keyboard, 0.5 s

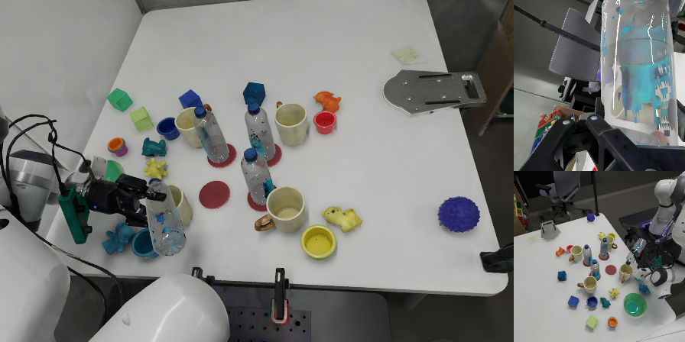R -322 655 353, 96 16 -21, -22 92 -32, 63. Camera 856, -14 83 54, 99 17 0

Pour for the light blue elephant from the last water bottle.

> d21 r11 w29 i12 e4 x40
